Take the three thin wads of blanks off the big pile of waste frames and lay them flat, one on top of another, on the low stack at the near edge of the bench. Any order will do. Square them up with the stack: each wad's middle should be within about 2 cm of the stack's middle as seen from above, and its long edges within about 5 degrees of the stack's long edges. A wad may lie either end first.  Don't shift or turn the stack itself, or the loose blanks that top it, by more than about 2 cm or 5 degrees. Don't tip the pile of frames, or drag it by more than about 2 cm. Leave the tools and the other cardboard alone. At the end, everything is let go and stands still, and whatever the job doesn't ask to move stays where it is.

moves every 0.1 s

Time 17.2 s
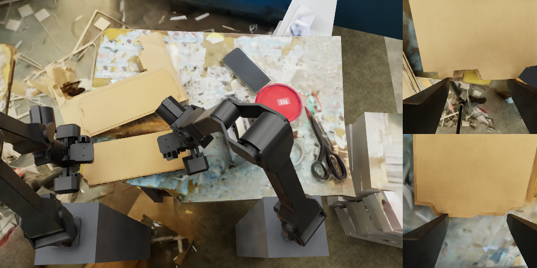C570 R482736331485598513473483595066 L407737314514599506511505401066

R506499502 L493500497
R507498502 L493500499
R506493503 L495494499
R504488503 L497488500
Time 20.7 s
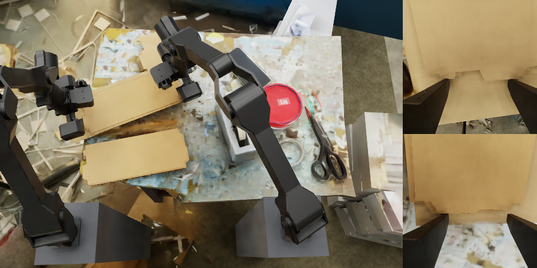C570 R474733383484598511457483588066 L404734352512599508530504405066

R495492496 L504493500
R495488497 L505489501
R495485498 L505487500
R495488498 L504490501
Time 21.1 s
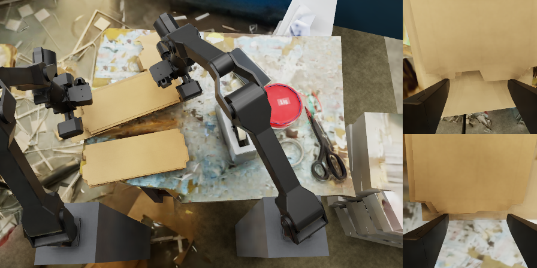C570 R475730382484598510457484589066 L404731351512599508530504405066

R494492498 L504494501
R495496498 L504497501
R495497498 L504498501
R495497498 L504499501
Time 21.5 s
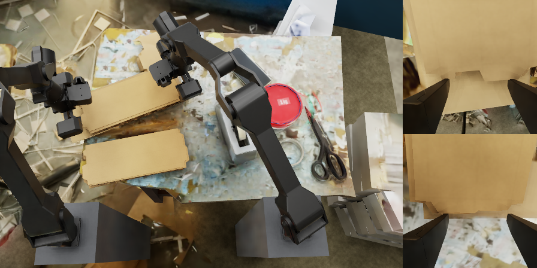C570 R475729382484598510457484589066 L404730352512599508530504405066

R495498499 L504499501
R495498499 L504499501
R495497499 L504499501
R495498498 L504500501
R495499498 L504500501
R496498493 L504499497
R497498488 L505499493
R499499476500501501500 L505500484500503498500
R500499468500503501500 L505500478500504498500
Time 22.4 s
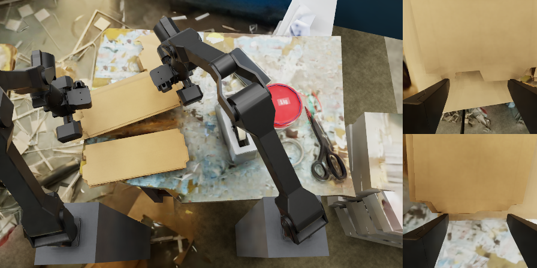C570 R476728376485598511458483589066 L404730347512599507528503404066

R502500457499504501500 L506500470501505499500
R504500451499505502500 L507500465501506499500
R505500446500505502500 L507501461501507499500
R504500444500505502500 L507501460500507499500
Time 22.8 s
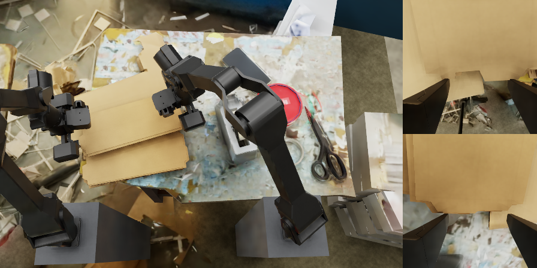C570 R479728356485598512464484592066 L405730333513599507521504402066

R504499445500505502500 L507501460500506499500
R504498448500505502500 L506500462500506499500
R503500456500504502500 L506502467500505499500
R502502463500504502500 L506504472500505499500
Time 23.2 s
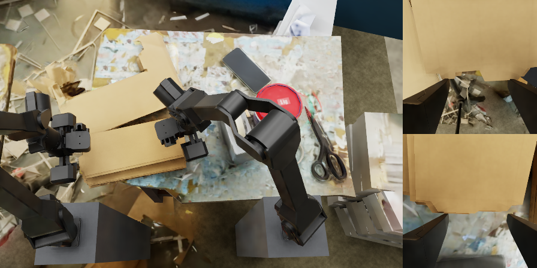C570 R482729337486598513470483594066 L407730318514599506514504401066

R500506475500503502500 L505508481501503499500
R499509484 L503510487
R497509494 L503512494
R497511499 L503512498
